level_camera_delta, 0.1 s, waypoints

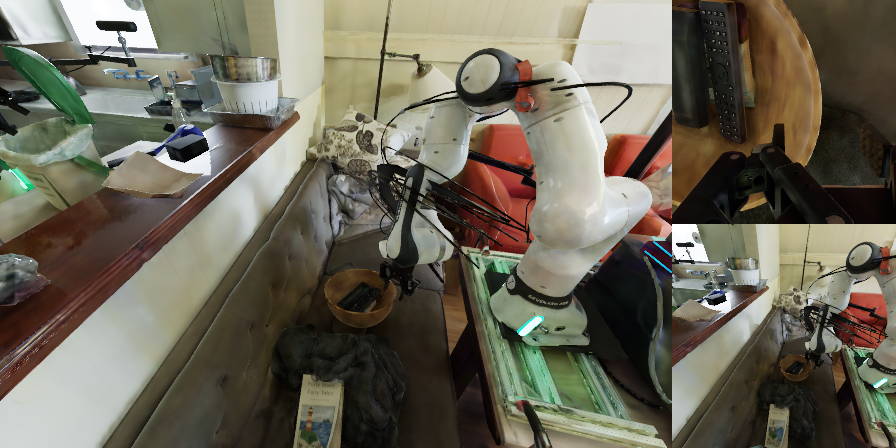R 208 761 586, -12 98 -13, 76 1 -65, 58. Camera 980, 1 62 79, 100 -1 0

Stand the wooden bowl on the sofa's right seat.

R501502499500500499499
